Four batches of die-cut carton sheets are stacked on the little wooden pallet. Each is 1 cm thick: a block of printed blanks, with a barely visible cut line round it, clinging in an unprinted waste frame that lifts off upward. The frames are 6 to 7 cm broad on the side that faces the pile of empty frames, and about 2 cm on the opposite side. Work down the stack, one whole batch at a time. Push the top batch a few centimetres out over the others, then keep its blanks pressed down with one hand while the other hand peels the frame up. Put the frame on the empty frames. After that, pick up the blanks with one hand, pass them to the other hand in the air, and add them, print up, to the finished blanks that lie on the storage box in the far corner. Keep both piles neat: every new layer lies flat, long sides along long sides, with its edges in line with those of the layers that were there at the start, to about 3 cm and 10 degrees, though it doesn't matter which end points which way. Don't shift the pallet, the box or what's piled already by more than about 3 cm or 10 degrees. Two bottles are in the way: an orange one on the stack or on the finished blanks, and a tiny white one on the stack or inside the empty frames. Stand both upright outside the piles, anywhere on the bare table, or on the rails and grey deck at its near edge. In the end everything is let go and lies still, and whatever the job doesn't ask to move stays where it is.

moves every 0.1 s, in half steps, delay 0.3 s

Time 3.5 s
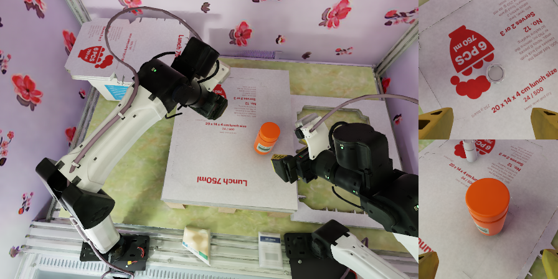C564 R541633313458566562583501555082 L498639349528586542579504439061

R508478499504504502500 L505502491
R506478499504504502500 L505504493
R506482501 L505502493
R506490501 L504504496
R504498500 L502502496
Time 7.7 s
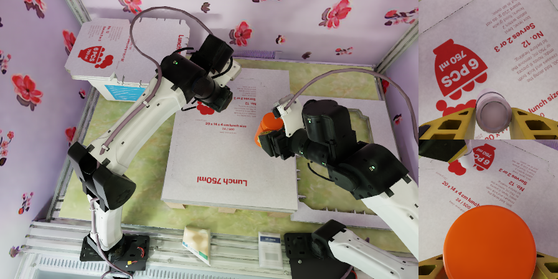C564 R533636327460566563584500554051 L505645355528588538579502438025

hold
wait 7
R518498514502506500490 L476498499502494500490
R537498528502512500490 L453498495502488500490
R557498544502520500490 L427498490502482500490
R568496553502524500490 L412480487506478495490
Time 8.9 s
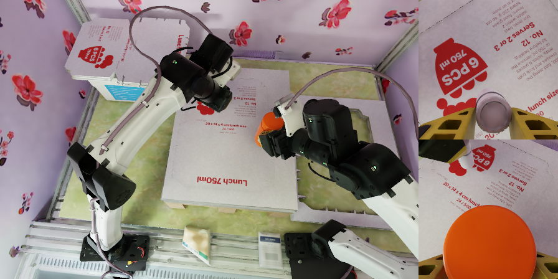C564 R533635327460567563584500554051 L505645355528588538579502438024

R566496557502522500490 L409460492513476491490
R539494542502510500490 L439456498515482490490
R539492544502510500490 L439464498515480492490
R543490548504512502490 L435476497512478495490
R558490558504516502490 L415486491508474497490
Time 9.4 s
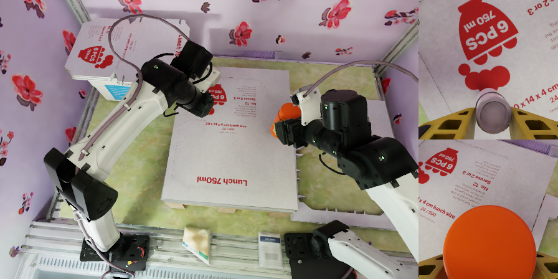C564 R546636335472567568593500538051 L490648352521591536584501446024

R543492546506512501490 L433480497510480497490
R539488548506510501490 L433476497512480495490
R544484554508512501490 L429478493512478495490
R561484566508518501490 L412484489510476497490
R546488553508512499490 L435482493512480497490
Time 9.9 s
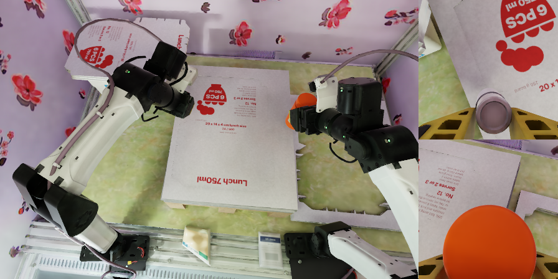C564 R557637342482569570597500525050 L477646350518590539590501456024

R544488552508512499490 L437480493512480497490
R550488557508514499490 L433484491512480497490
R565486567508520499490 L412488489510476497490
R552488555508516499490 L433486491510480497490
R548494557508516499490 L439490490510482499490
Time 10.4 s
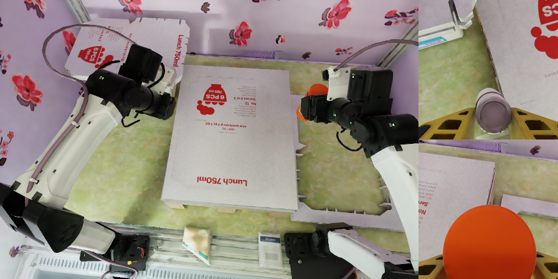C564 R567636350490569572599501513050 L464645348514590542594501466024

R551496563508520499490 L436500489508480499490
R567498577508528499490 L416510485508476499490
R571506585508526497490 L416522487508476499490
R570512587508520497490 L430534489512482499490
R566514588508516497490 L445544494512486499490
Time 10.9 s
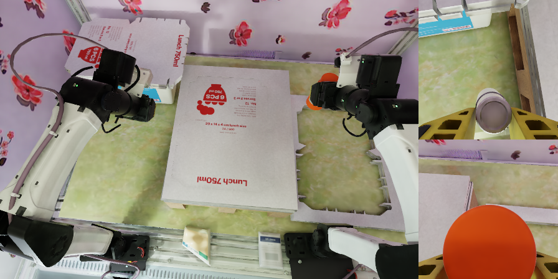C564 R576637360498569572600501502050 L449646346508590543598501479024

R560518590508512497490 L462556500512492499490
R552520591510508497490 L477560507514498499490
R548522591510506497490 L487562511516502498490
R546526592510506497490 L495562513518504498490
R542528594510506497490 L500560516518504498490
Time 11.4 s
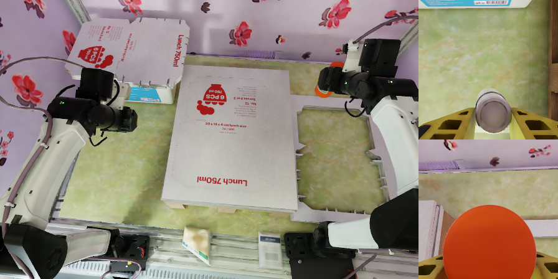C564 R587642374505570572600501492050 L435657343501591541600502493024

R540530592508504497490 L504560518520504498490
R542532592508504497490 L504558520518504498490
R544534590508504497490 L504560520518504498490
R546538590508506497490 L504560520516504498490
R543540588506506497490 L506558517512504499490
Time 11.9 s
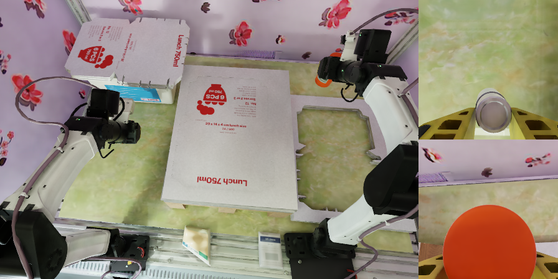C564 R593650390508569572599501489050 L433673342501591542600502493024

R544540590506504497490 L505552514510504499490
R545542588506506497490 L505542514510504499490
R547550582506506497490 L505538510510504499490
R544558578504506498490 L505540508508504499490
R544564572502506498490 L504542504506504499490
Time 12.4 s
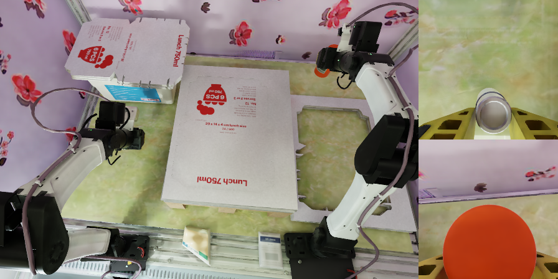C564 R598657406509568573599501487050 L433684343502590545600502493024

R538574554502506498490 L504530504506504499490
R532580533 L504518502506504499490
R528578517 L504510502506504499490
R525572511 L504512498
R525576505 L504512496
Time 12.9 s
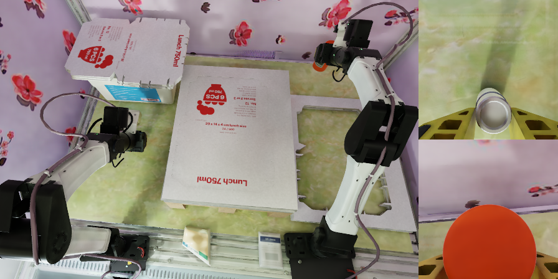C564 R602667419510567573599501485050 L433690344502589546600502493024

R524578503 L503514494
R524568501 L503510494
R524564501 L503508494
R522560500 L501508490
R522562500 L501508490
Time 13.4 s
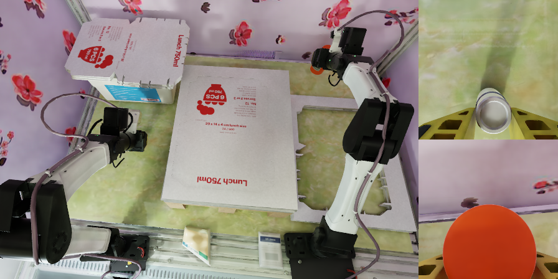C564 R602674421510566574599501485050 L433690345502588548600502492024

R522566498496504498490 L501508488
R522570496496504498490 L501508488
R521566494494504499490 L501508488
R521560494496504498490 L501508488
R522552496496504498490 L501508488
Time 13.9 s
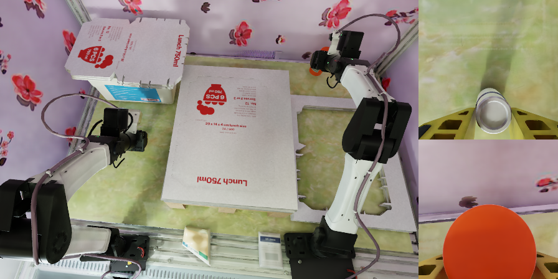C564 R603676422510565575599501485050 L433690345503587550600502492024

R522548496496504498490 L501508488
R522546496496504498490 L501508490
R522546496496504498490 L499508490
R519544494496504498490 L499506490
R514532495496504498490 L499506492
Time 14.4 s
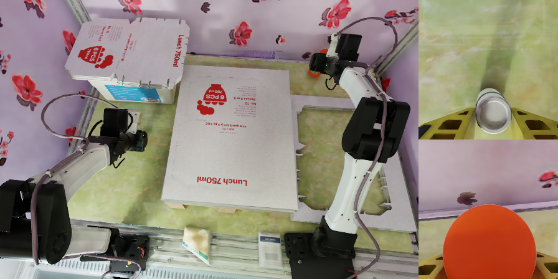C564 R603679422510565575599501485050 L433690345503587550600502492024

R507528493494502499490 L501506492
R503528492492502501490 L499506492
R503528490490500501490 L499506492
R501528490490500501490 L499506494
R501526490490500501490 L501504494
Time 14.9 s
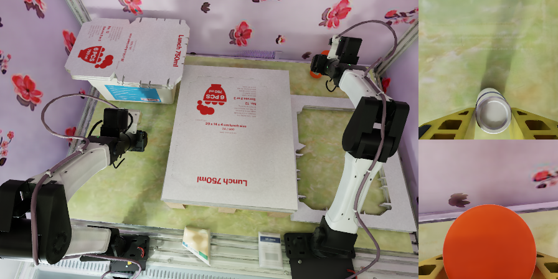C564 R605681422512563576599501484050 L433690345503587550600502492024

R501526490492500501490 L499504494
R501524490492500501490 L499504494
R501524490492500501490 L499504494
R501524490492500501490 L499504494
R501524490492500501490 L499504494
R501522490492500501490 L499504494
R501522490492500501490 L501504494
R501522490492500501490 L501504494
R501522490492500501490 L499504494
R501522490492500501490 L499504494
R501522490492500501490 L499504494
R501522490492500501534 L501504494498500500536
R501522490492500501534 L499504494498500500536
R499514492494500501522 L501496506504500500523
R494466505506498499500 L501466546520498500500
R490426521518498498500 L502460560526498499500
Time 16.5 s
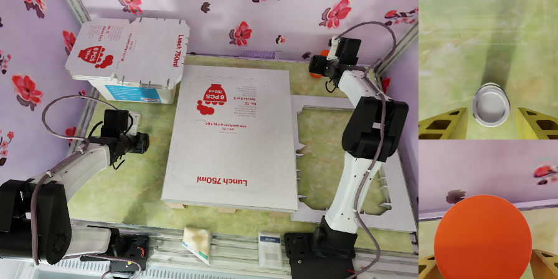C564 R606685421512567574599500483072 L433693341503590544600501491048

R491422525520498498500 L502460558526498499500
R488384501520498498500 L501416546526498499500
R488346477520498496500 L499374530524498499500
R490358477518498498500 L498386518520498500500
R486358461514498499500 L497376494512500501500
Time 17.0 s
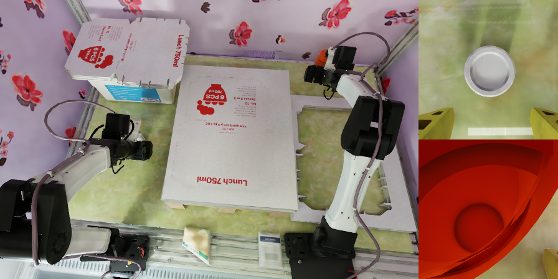C564 R607694417512573567598500482083 L433695338503592539600501491059

R484384445 L495386470
R484434439499500510492 L513394468
R485458449502502518492 L534398476498500498500
R484476465507504523495 L544418479496500496500
R485492473509504531490 L559446486493498495500
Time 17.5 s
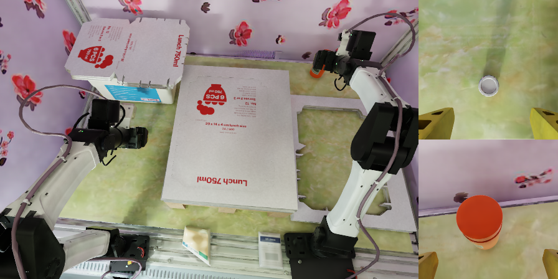C564 R605667413514565575598500482082 L434673341504588548600501491059

R490490483516504535490 L564460495493496495500
R493476491522504538495 L573470504493494495500
R492460501525504530500 L549484509496492496500
R488452505527502529489 L548484513496490496500
R484452504529502531489 L552478515498490496500
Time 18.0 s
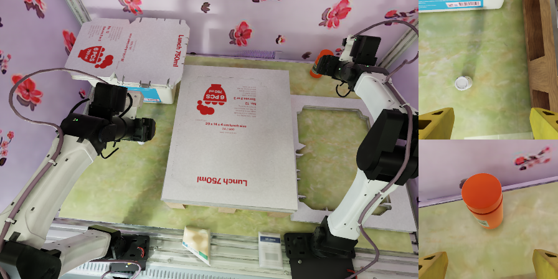C564 R604668405509567574597511478067 L446658340510588547599497485059

R486456499530502535494 L571470521500494496500
R490460501525500530500 L556476516500494496500
R490458499526500533489 L554484514500492496500
R485456496530500537489 L558490516498492496500
R483458494528498535495 L556490516498494496500
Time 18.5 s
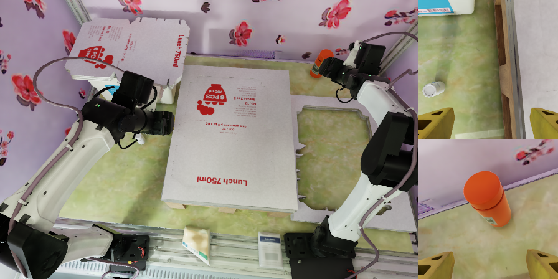C564 R604667403503562579593528475056 L461654342514589543598492484059

R483456488530498541500 L546516513500494498500
R482452484533498547500 L529544509502492500500
R477452468534496553500 L517540508502492502500
R474448463534494557500 L511532513504492502500
R470442459534492557500 L504514520508492499500
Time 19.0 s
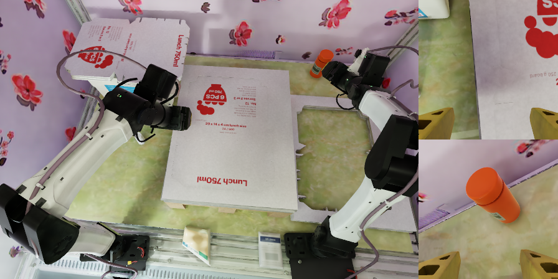C564 R603668400494555584584547475046 L472654343517590540598489483059

R465440455534488557500 L502506520510492499500
R463440452534486557500 L502506518510494499500
R460442448532484557500 L502504516508494499500
R455444438530482553500 L501502514508496499500
R450446429527480549500 L503498510506496499500
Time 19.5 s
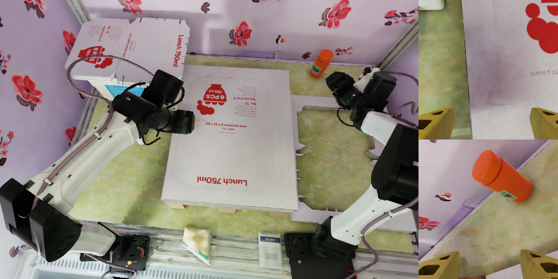C564 R601669390481542589563574479046 L473658343516591539598489485059

R453446435524480540500 L503500506
R453446433524478538500
R452450427522476536500
R452458425518476534500
R449462421516476533500
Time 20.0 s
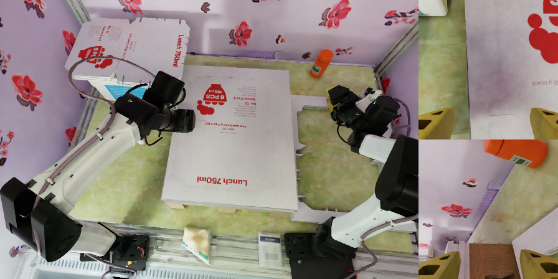C564 R596668377468526591538592487046 L473658345515589543599490487059

R449462419516474533500
R451466417513474531500
R461466440512478521500
R464466447512478517500
R467466453511480513500
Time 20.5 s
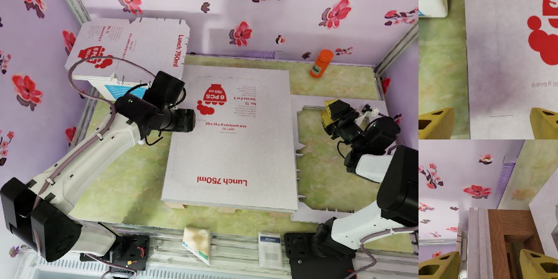C564 R589667363456514589517598492046 L474658345515589543599490487059

R468474449507482513500
R471480453505482512500
R474480461505484510500
R476482466505486508500
R479484468505486508500
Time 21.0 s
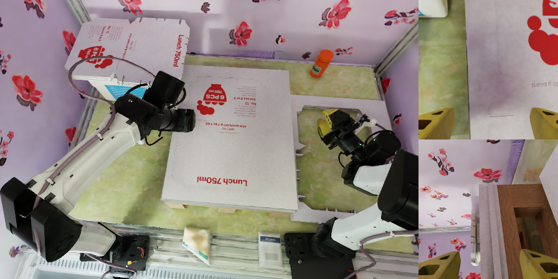C564 R584665354449507586506600495046 L474658345515589543599490487059

R479486468505486506500
R481488468505488506500
R481490468505488506500
R483490476504490504500
R488490481504490504500
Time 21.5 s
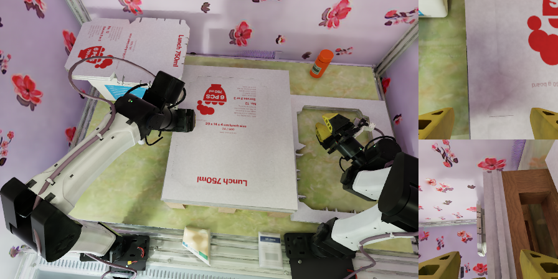C564 R582664350445504583501600495046 L474658345515589543599490487059

R488494485502492502500
R491498487500492502500
R491500487500494502500
R491500487500494502500
R491500489
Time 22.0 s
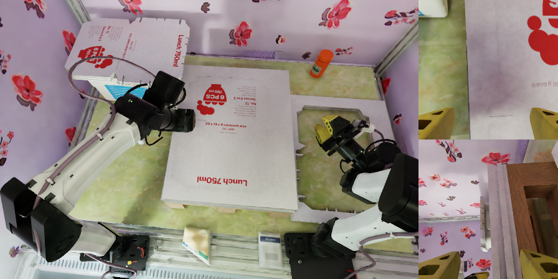C564 R581663348443502582499600497046 L474658345515589543599490487059

R495500494
hold
hold
hold
hold
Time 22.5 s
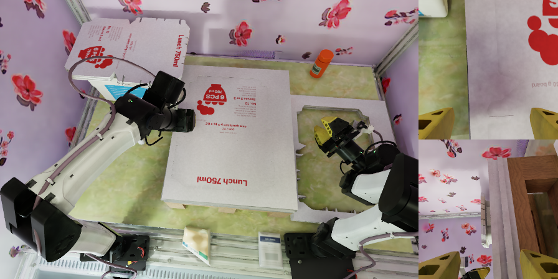C564 R580663347441501581499600498046 L474658345515589543599490487059

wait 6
L500512500
L500522498
L500530500
L505526508
L524506516510500495500
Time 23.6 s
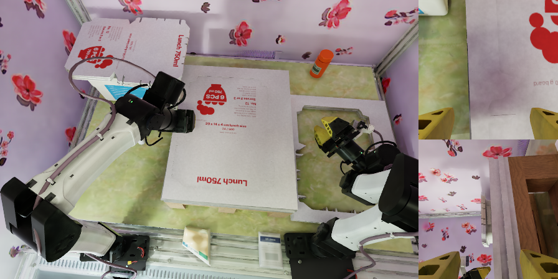C564 R580662347441501581499600498046 L473660344514590542599490487059

L538498516510500495500
L552494515509500489500
L564490515508502483500
L582486511505502471500
L593480508502502464500
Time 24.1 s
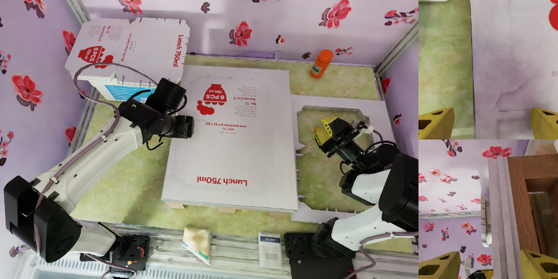C564 R580663347441501581499600498046 L472663342511591540599493488059

L599476508502502464500
L617472506504504461500
L635472502504510461500
L649472500504514461500
L655472498504514463500
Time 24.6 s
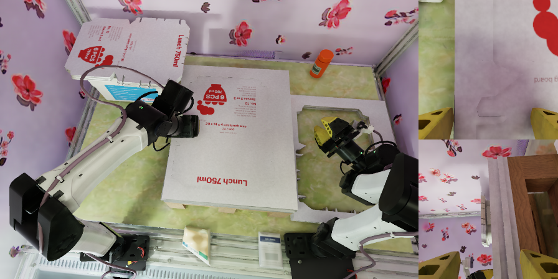C564 R580663347441501581499600498046 L476664342512590542599490493060

L655472498504514463500
L635472498502514466500
L610472498502514466500
L570474501503514474500
L542476502504514479500
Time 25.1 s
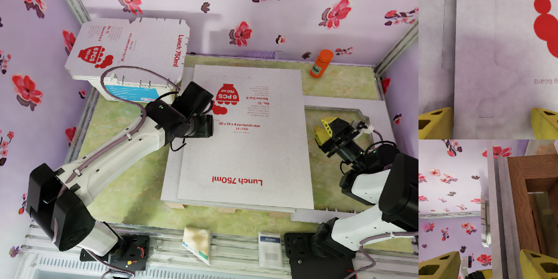C564 R580663347441501581499600498046 L487664343513590543599488494061

L528478503502516484500
L528478501502514484500
L516480502503514486500
L506480503505512489500
L500482504505512491500
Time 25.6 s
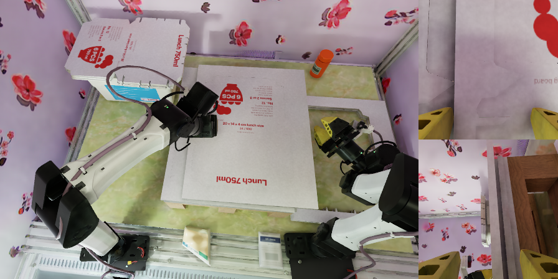C564 R580663347441501581499600498046 L489664343514590542599488494061

L496482502505512493500
L492482503506510495500
L486484503504508498500
L482484504504506500500
L476484503504504502500
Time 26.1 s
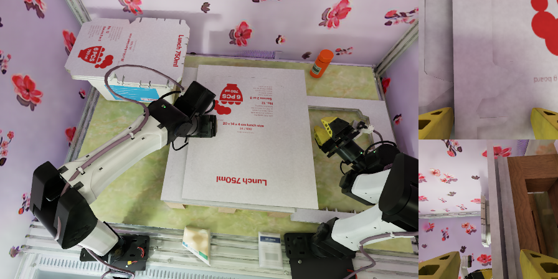C564 R580663347441501581499600498046 L489664343517590541599486490061

L476484503
L476486503
L480484504
L480484504
L482484504
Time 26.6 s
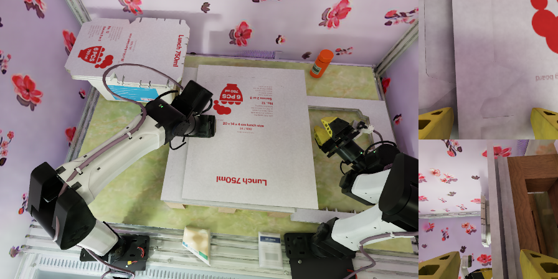C564 R580663347441501581499600498046 L488664343518590540598486488061

L482484504
L484486502
L492486501
L498486500
L502488502
